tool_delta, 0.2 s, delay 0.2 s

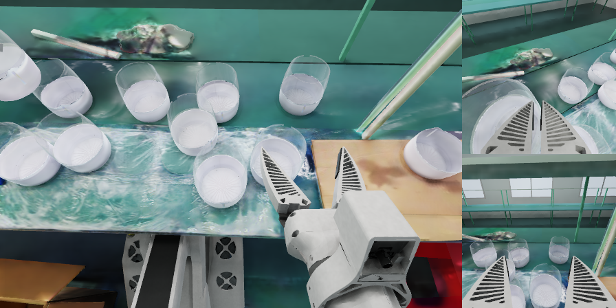R 115 333 172, -1 35 94, 100 2 1, 119. L -612 391 521, 34 74 58, 87 -1 -50, 14. Base. Camera 747, -1 89 46, 100 1 0

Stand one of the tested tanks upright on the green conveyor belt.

R500500500 L500441500506501493486 B500500500
